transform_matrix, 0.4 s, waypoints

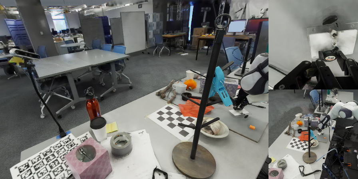R 569 -412 49, 16 -20 -97, 67 74 -4, 31. Camera 445 470 541, 71 -56 -44, -64 -76 -7
matrix: -0.724 0.670 0.164 0.569 0.641 0.741 -0.202 -0.412 -0.257 -0.041 -0.966 0.049; gripper: 0.031

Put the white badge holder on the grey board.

matrix: -0.745 0.647 0.163 0.582 0.623 0.762 -0.178 -0.406 -0.240 -0.031 -0.970 0.032; gripper: 0.000
